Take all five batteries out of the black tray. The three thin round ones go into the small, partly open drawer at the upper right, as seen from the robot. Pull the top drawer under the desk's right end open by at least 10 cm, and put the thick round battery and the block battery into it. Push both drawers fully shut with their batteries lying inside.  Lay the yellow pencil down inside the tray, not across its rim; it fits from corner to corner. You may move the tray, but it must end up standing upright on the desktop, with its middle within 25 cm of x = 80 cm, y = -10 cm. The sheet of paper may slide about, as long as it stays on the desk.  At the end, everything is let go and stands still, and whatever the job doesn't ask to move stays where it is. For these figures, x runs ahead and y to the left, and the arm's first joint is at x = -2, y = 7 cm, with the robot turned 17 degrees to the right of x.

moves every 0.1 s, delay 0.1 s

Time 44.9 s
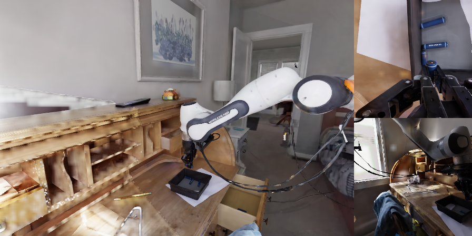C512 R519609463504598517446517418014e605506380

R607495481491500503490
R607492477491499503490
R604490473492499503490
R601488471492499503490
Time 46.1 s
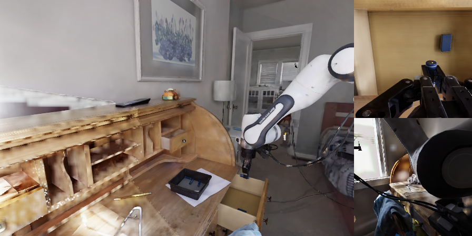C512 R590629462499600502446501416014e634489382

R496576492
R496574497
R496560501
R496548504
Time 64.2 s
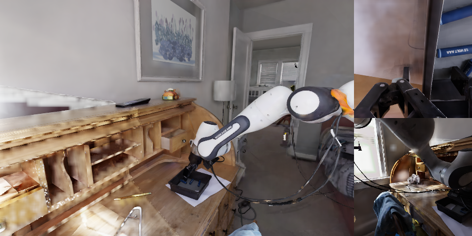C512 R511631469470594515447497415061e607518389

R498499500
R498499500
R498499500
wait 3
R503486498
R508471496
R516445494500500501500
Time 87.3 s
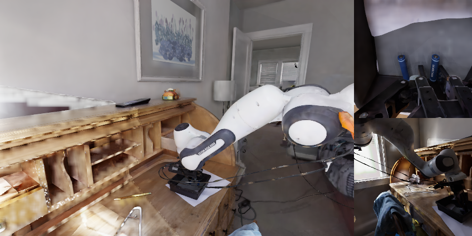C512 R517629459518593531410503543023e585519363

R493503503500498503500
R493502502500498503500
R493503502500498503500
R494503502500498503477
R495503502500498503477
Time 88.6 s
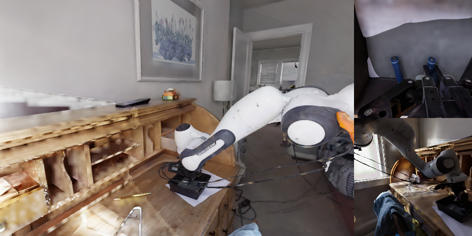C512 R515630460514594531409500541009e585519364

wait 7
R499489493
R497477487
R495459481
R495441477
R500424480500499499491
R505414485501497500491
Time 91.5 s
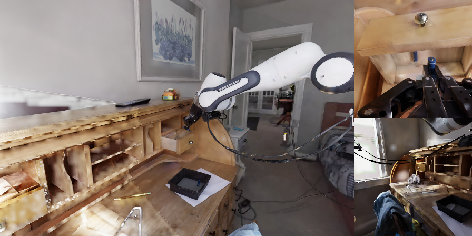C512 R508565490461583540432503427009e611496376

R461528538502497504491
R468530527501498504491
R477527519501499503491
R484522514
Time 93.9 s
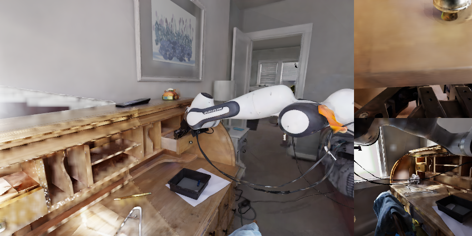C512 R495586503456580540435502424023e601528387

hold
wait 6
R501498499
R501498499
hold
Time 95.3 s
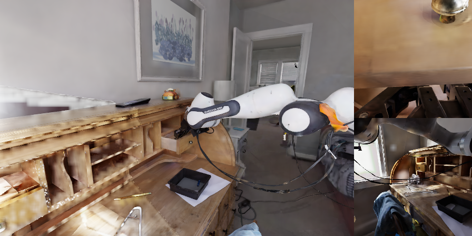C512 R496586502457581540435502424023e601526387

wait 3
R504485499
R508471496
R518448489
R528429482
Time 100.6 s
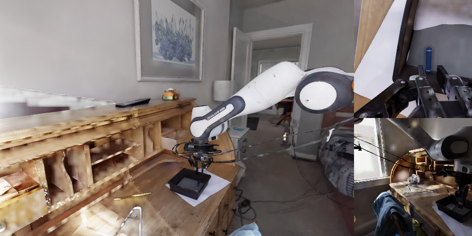C512 R526617454502600499404502528023e598504371

R492537506
R492530506
R492526506
R492519506500499503500
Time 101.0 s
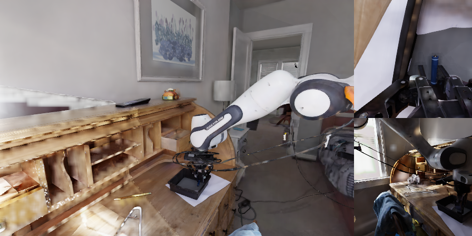C512 R527626453503600500404503528023e597508373

R492515506500499503500
R492511506500499503500
R492511506500499503500
R492511506500499503500
R492511506500499503500
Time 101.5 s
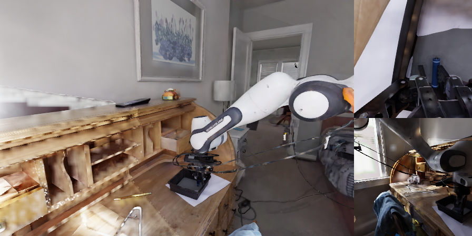C512 R526628453503600500404503528023e596509373

R493510506500499503477
R495508505500499502477
R495503504500500502480
R498502502499500500490
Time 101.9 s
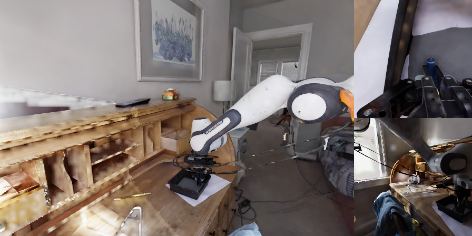C512 R525630455500600500404500528009e596511374

R499502501499500500491
R500502500500500500491
R501502499
R501501498
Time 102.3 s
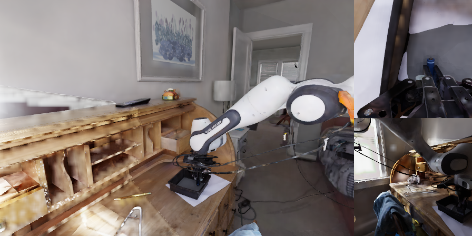C512 R524630455500600500404500527009e596511374

R501501498
R501501498
R501501498
R501501498
R501501498
R501501498
R501501498
R501501498
R501501498
R499487497
R497473496
R497452496
R498432497
R503413502502497500491
R508403506504493500491
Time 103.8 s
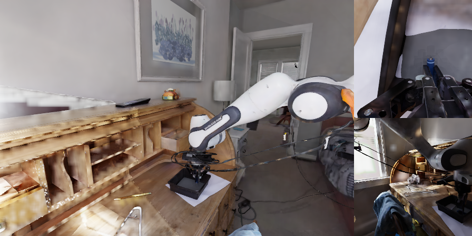C512 R522624455499600500404499526009e597508373

R511404512512481502491
R513409515518471503491
R513415514522464504491
R513419513524461505491
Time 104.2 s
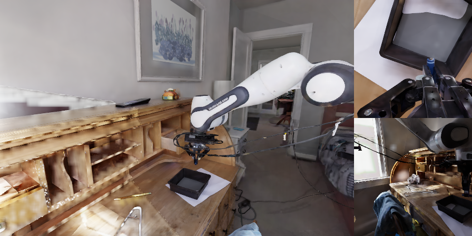C512 R521597461493599513400493503009e603496368

R512420512525459505491
R511420512525458505491
R502423519525459505491
R495426528525459506491
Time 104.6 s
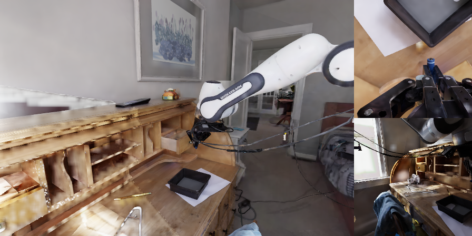C512 R520580467480594529406491466009e610487364

R479442541521465505491
R466456551518471504491
R453471560514478504491
R442481567513481504491
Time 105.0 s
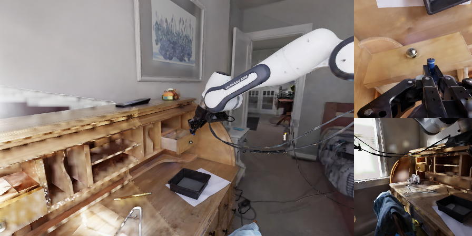C512 R516565477465586537424497435009e614487367

R442503562510486504491
R446519555507490503491
R456529543504494503491
R464531533503497503491
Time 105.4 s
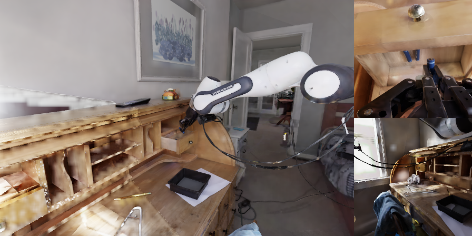C512 R502570492459582539433502426009e607503379

R474525524502498502491
R481519518502499502491
R487510513502499502491
R491504510503499502491
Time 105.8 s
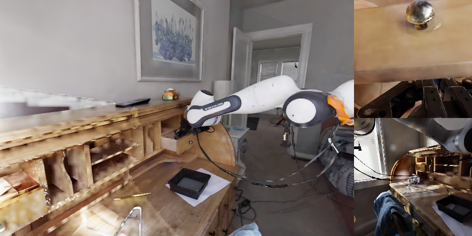C512 R496585497458582539434501425009e601519384

R493494508503499502491
R496494506
R497494505
R497494505
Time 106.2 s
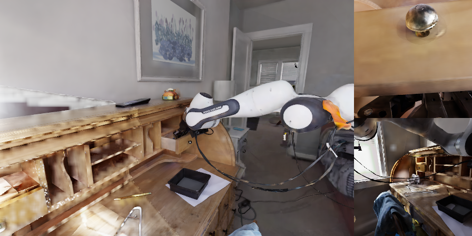C512 R494586498457581539434501425009e600523385

R498494505
R498494505
R498494504
R499494503
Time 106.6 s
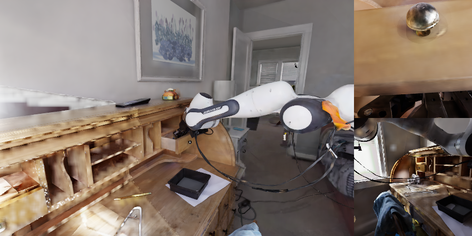C512 R494586499457581540434501425009e600524385

R499494503501499500514
R500494502501500500514
R500495502500500500514
R501495501500500500505
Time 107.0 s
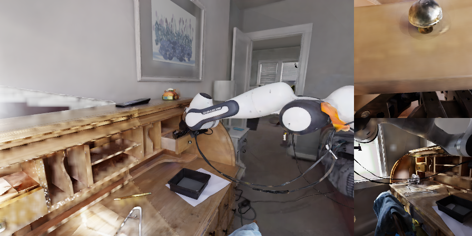C512 R493586499456580540434502425023e600525386

R501496500
R501498499
R501499498
R501500498
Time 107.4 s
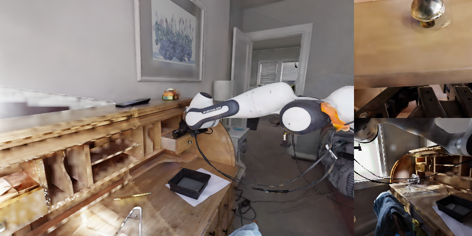C512 R493585500456580540434502425023e600525386

R501500498
R502500499
R502500499
R502499499
R501499499
R501499499
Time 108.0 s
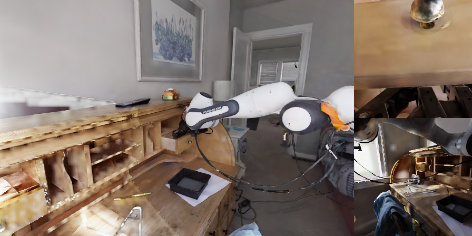C512 R493585500456580540435502424023e600524386

R501498499
R505486496
R509473493
R519451487
R529436480
R539440468
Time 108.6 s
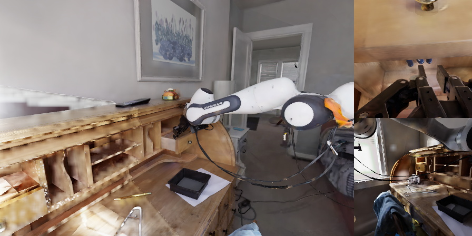C512 R495577500455579541434502425023e602519384

R547451458498500498500
R555479441497499498487
R562502428498499498487
R556526429499499499482
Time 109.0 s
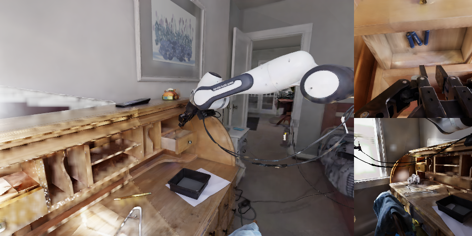C512 R503559492456579541434503425015e609499378

R552548431499499498491
R537564446500498499490
R520563466502498501500
R500549488503498502500
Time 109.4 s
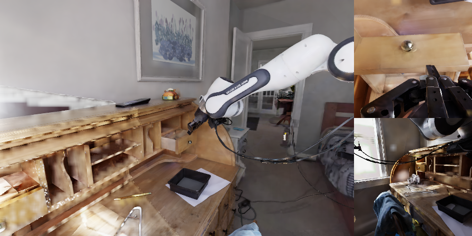C512 R513570475457581540437504423001e616486369

R486536504503499502500
R474519519503500503500
R465509527503501503500
R460503533503501503500
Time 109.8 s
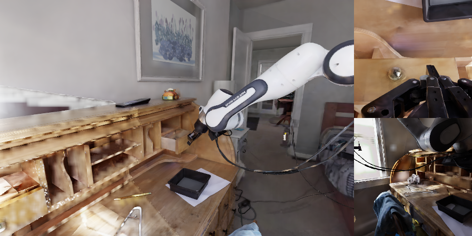C512 R510581473456581539439504421000e613490371

R459503535503501502500
R458505536502502501500
R457505537502502501500
R460505535502503502500
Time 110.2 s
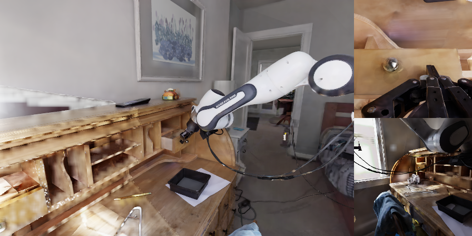C512 R501581478455580539440505420000e608497375

R464505532502503502500
R469505529502503502500
R471505527502503501500
R476504523502503501500
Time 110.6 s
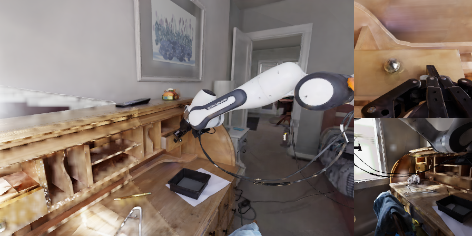C512 R492581485455581538440504420000e602508379

R480503519502503502500
R485503515503503502500
R489503512502503502500
R492503510502503501500
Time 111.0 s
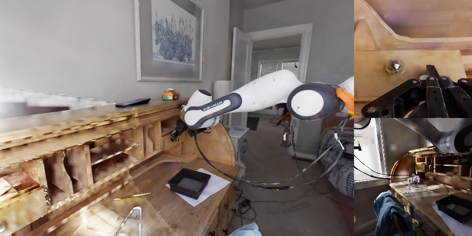C512 R489581487454580539440504420000e600513380

R494503508502503501500
R495503507502503501500
R496503507502503501500
R496503506502502501500
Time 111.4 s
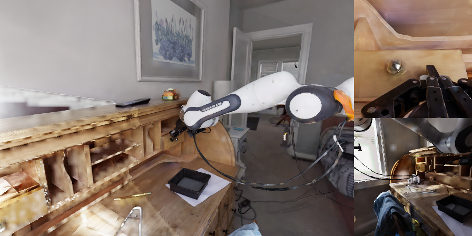C512 R488582488455580540439505421000e600515381

R497502505
R496500504
R496499503
R496498503
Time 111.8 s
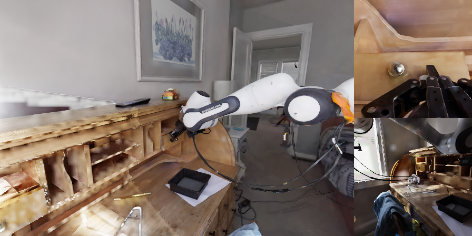C512 R488583489456580540438505422000e599515381

R496498503
R496498503
R496498503
R496498503
R496498503
R496498503
R505494493
R514490483501499502500
R515495466501491501500
R516500449501483499500
R503517433500470495514
R491532425500460493508
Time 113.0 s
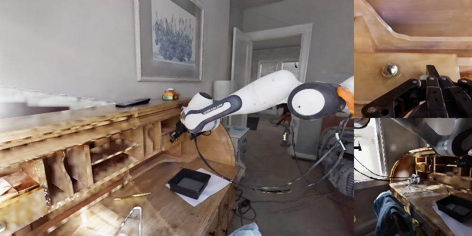C512 R488583484452578539444507417001e601512380

R480542423500453493511
R474548424501451493500
R468551426501451494512
R463552429501452495507
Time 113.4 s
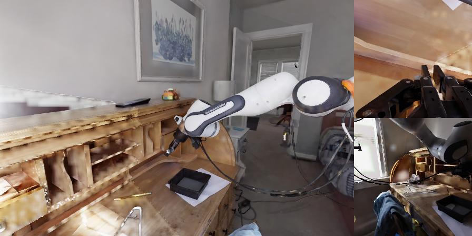C512 R481596464446582517483509402014e603513383

R458550431501460497509
R454549433501468499500
R458541442501479500500
R461533448501487501500
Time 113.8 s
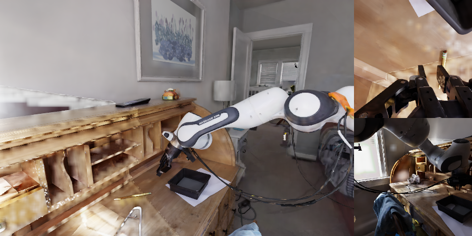C512 R471614446447585498519509402023e599524385

R473517463500492502500
R483503478501494502500
R491494490501496502500
R495490495502496502500
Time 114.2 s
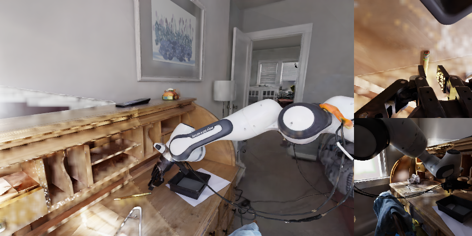C512 R463623436448585494524509403023e594533382

R497490494501496501500
R497492492501496501500
R498493491501496501500
R498494490501496501500
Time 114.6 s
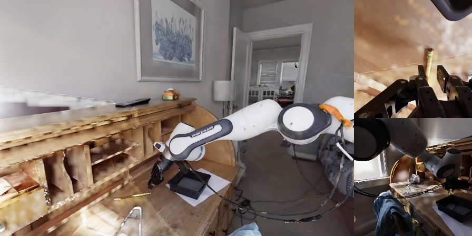C512 R463622437447585495524510403023e593533382

R499495491500497500500
R500496493
R502497495
R503497497
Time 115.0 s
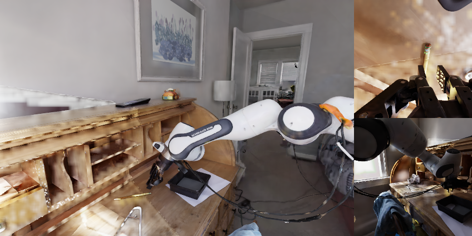C512 R462621435446584494527510404023e593533381

R504498498
R504498499
R504500500
R503500501
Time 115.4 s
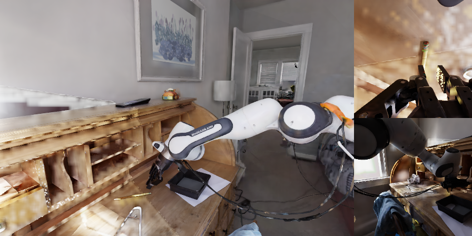C512 R462620434447584494527510404023e593532381

R503501501
hold
hold
hold
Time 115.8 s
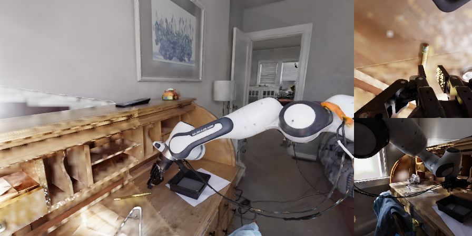C512 R463620434447585494527510404023e594531382

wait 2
R493509500
R488518500
R484523501
R480526503
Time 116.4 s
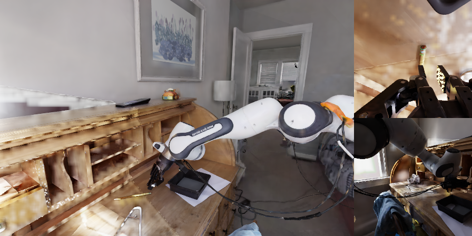C512 R463621434448585493528509404023e593532381

R479526504
R480524506501501503500
R483519507501501503500
R487514508502501502500
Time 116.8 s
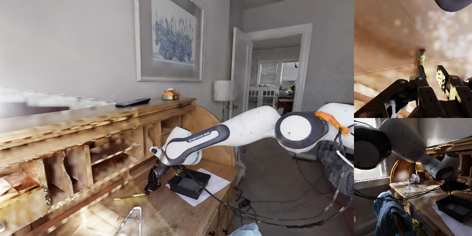C512 R459627432449585492529508405023e590539379

R490510508
R492507508
R493506507
R494506507
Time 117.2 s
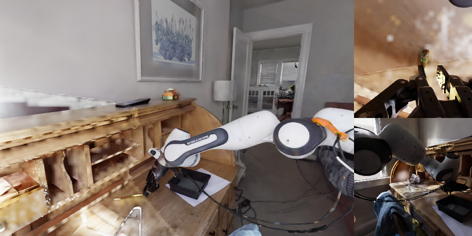C512 R458628433448585492528509404023e589544378

R495507507
R495505507
R496503508502501502477
R498502507501501501477
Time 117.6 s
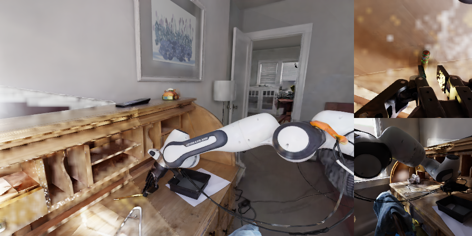C512 R457629433448585492528509404022e588546377

R499500507501501501480
R501500508501501501490
R502500508501501501492
R502500507501500501492
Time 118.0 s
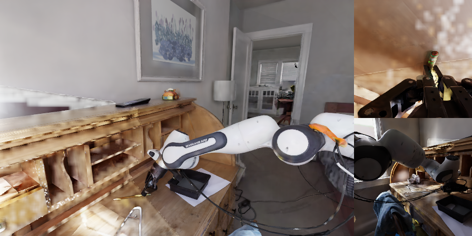C512 R456630433447585493528509404008e588548376

R502500506501500500492
R502500505
R502500504
R502500502
